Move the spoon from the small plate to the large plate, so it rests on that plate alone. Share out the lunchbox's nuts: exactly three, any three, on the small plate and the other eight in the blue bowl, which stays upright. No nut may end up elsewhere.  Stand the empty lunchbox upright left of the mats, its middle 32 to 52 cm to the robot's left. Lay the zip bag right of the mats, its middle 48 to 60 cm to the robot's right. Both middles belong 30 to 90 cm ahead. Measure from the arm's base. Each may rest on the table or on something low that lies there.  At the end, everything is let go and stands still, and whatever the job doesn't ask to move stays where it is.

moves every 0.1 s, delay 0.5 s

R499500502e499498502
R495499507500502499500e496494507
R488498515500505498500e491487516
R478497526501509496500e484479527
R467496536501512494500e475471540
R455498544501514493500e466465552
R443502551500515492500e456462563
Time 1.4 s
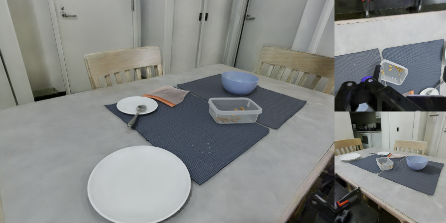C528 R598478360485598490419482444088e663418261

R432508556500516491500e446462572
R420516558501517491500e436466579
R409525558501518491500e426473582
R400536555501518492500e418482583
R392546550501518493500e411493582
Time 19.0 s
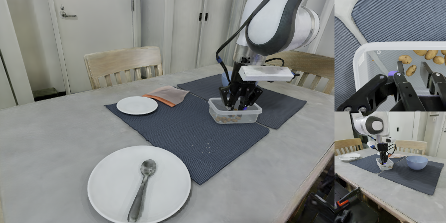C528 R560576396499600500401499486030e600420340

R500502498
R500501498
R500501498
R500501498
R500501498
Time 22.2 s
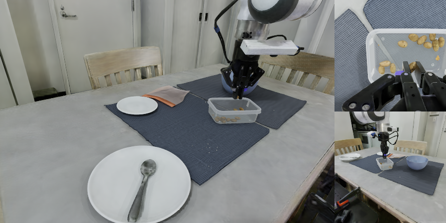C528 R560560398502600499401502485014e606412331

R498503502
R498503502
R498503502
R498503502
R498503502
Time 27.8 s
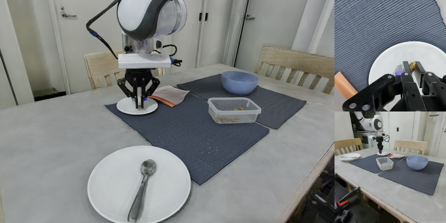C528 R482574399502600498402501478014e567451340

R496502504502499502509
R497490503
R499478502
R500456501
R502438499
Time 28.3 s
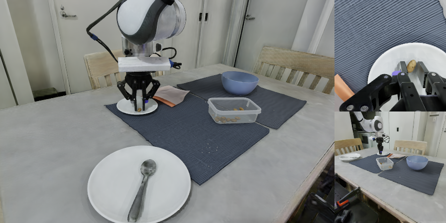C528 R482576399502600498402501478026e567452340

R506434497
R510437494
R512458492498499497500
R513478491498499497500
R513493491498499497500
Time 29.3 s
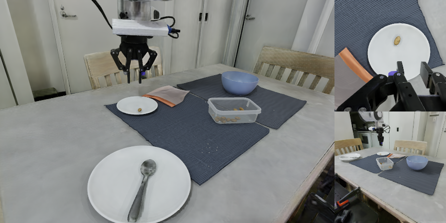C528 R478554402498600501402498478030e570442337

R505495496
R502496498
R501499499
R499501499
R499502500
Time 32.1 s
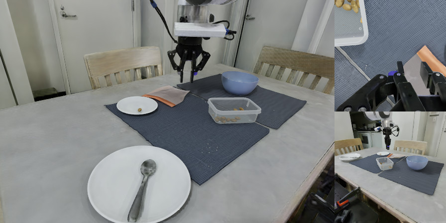C528 R528555412502600499400502497030e592424338

R524493485502503502500e516487483
R511493492502502502500
R504494497
R502494500
R502495501
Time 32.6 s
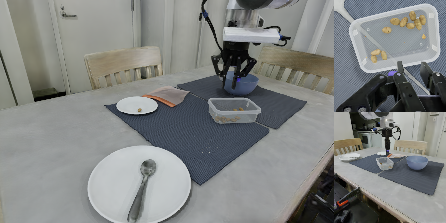C528 R555555404502600498400502507030e604414332

R502495500
R502497500
R501498499
hold
hold
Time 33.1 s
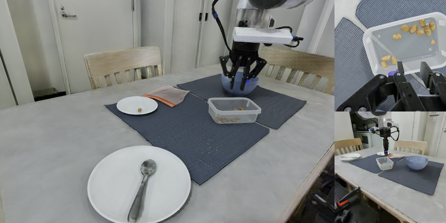C528 R559554401501600499400501508030e607411329

hold
hold
hold
R501510496500499500500
R503519491
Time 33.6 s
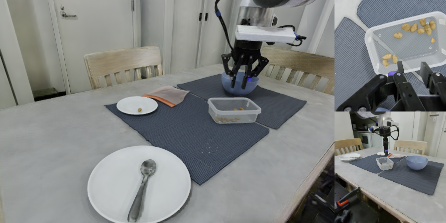C528 R560553401500600500400500509030e608410328

R505530485500497500500
R506538481499496499500
R504541484499496499500
R503539489500496499500
R500529495500496499500
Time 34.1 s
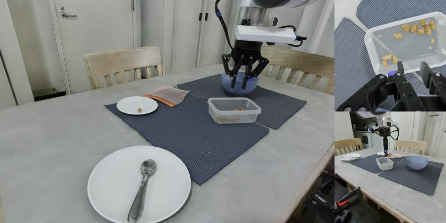C528 R560554401500600500400500510030e608410328

R499526499500497499500
R497523501500497499500
R497521502500497499500
R497520502500497499500
R497518502500497499500
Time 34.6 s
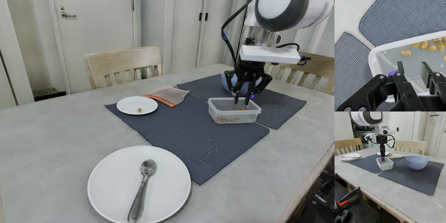C528 R563565395500600500400500509030e606413332

R497514503500497499500
R497513503500497499500
R497514504500497499500
R496512504500497499500
R496513504500497499500
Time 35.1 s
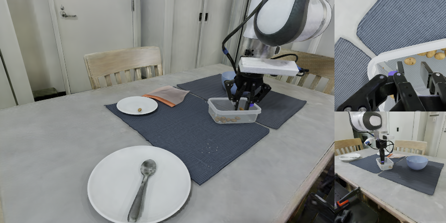C528 R563572393499600499400499508030e603416336

R496514504500497499500
R496513504500497499500
R496511504500497499500
R496509505500497499500
R496507505501497499500
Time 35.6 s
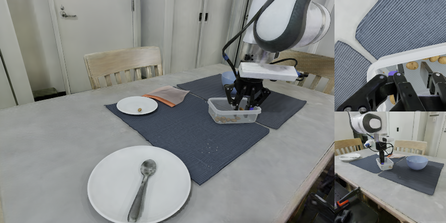C528 R564574393499600499400499508030e602417337

R496506505501497499500
R496506505500497499500
R497506504500497499500
R498505504
R500504502
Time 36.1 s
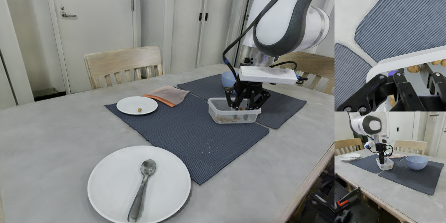C528 R564576393499600499400499508030e601418338

hold
hold
hold
hold
hold
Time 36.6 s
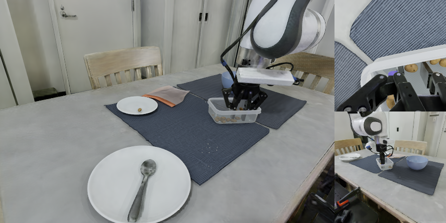C528 R562577394500600500400500506030e600419339

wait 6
R501500499500500500470
R501500499500500500470
R501500499500500500472
R502501498499500500482
R501501498499500500483
R501501498499500500483
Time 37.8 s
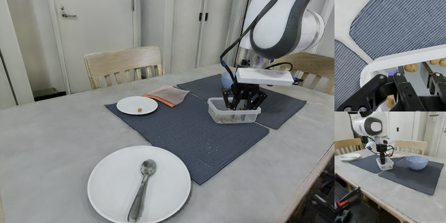C528 R563578394500600500400500506029e600420340

R501490498
R501479498
R501461498
R500444499
R499436500
R499436499
R500452497
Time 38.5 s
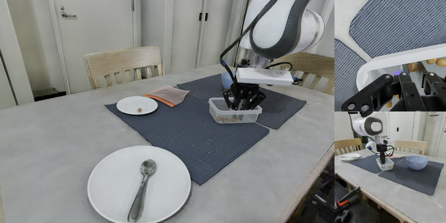C528 R563577394500600500400500505018e601418338

R501468494
R501481494
R500487494
R499489496
R498488497
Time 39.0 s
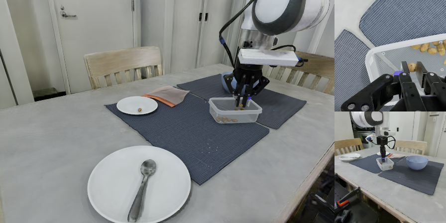C528 R563564395501600499400501505018e605413332

R498488498
R498490497
R498493497
R499497497
hold
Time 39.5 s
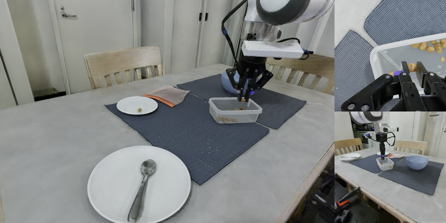C528 R563561395501600499400501505018e607411329

R499502500
R499503501
R499502502
R499502502
R499502502
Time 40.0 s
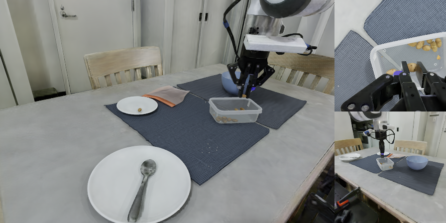C528 R563557394500600500400500505018e609409326

R499502502
R499502502
R499502502
R499502502
R499502502
R499501502
R498501502
R499500502
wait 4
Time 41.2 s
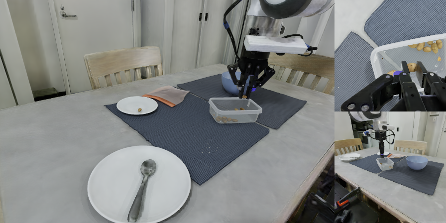C528 R563558393500600499400500506018e609410327

R497500502e498501501
R489500507501499500490e494504505
R476501514501498500490e488508510
R460502521500496499490e480514517
R444504526500495499490e471521523
R430507529499493499490e463528527
R419510530499493498490e456535529
R411514529499493498490e451542530
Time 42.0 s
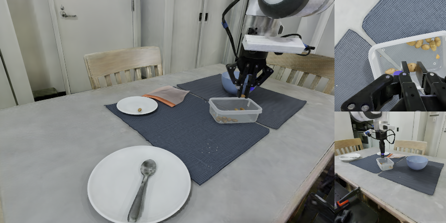C528 R562558395499600500400499505018e608410328

R406517526499493498490e447548528
R404520522499493498490e445553525
R404522516500494498490e445557520
R407523510500494498490e446559515
R412524504500495498490e449560510
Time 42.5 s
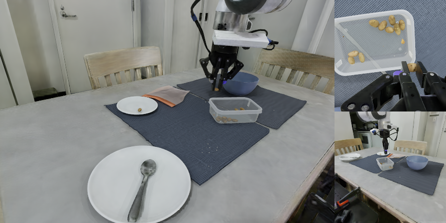C528 R540557404498600500400498497018e599417334

R420523499500495498490e454558506
R430521497501496497490e459555502
R442518496501497497490e466549499
R455515497502498498490e473541498
R470511499502499498490e481530498
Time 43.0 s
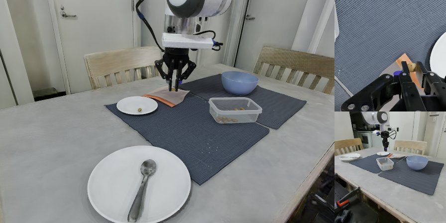C528 R502563408498600499401498483018e581435341

R484508502502501498490e488519498
R494504503502502497490
R498502503502502497490
R500501502502502497490
R501501502502502497490
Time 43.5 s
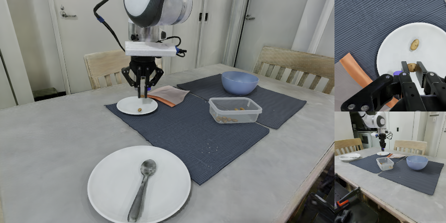C528 R482568405498600498403498477018e570448342

R502502501502502497490
R501502501502502498490
R501502500
hold
hold
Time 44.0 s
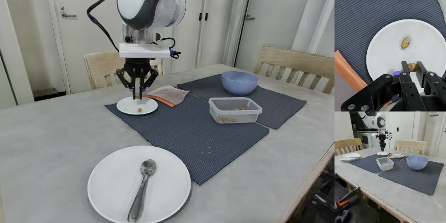C528 R479569406498600498403498476018e568452343

R501500502
R501499502
hold
hold
hold
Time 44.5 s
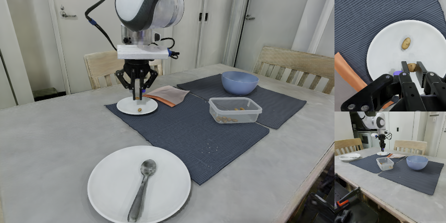C528 R479569405500600499402500478018e567453342

hold
R500505500
R500511501
R500515501
R499518502
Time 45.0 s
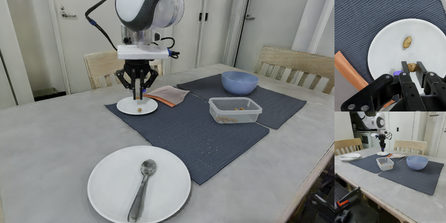C528 R480569406500600500402500478018e567453342

R497517503
R496515504
R496511504
R496507504
R496504504501500502514
R496503504501500502513
R496502504501500502513
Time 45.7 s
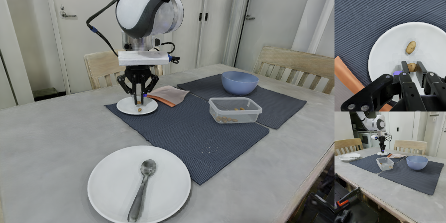C528 R481574405502600499402501478018e567455342

R497502503500500501505
R499490502
R499478501
R500457500
R502439497
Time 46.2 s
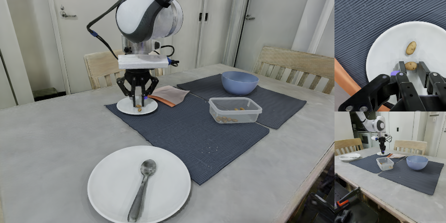C528 R480576406501600499402501478028e566457343

R506434494
R509437491
R511458490498499498500
R512478489498499498500
R513493488497499497500
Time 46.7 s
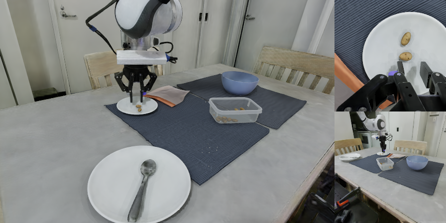C528 R477569408498600501402499478030e567455342

R513499487497499497500
R512499488497499497500
R511497489498499497500
R509496490498499498500
R506494492
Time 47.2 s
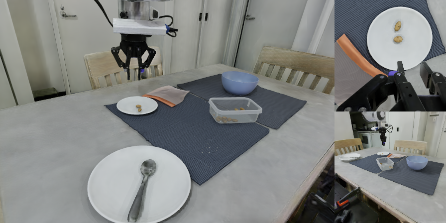C528 R476554409498600502402498478030e569448341

R504495494
R502497497
hold
hold
R499502501
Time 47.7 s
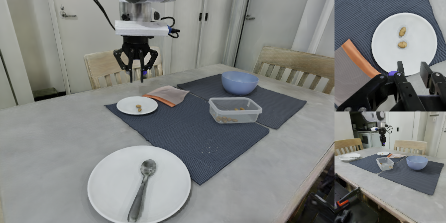C528 R479554407500600500402500478030e570446340

R498502502
R498501502
R498501502
R498501502
R497501502
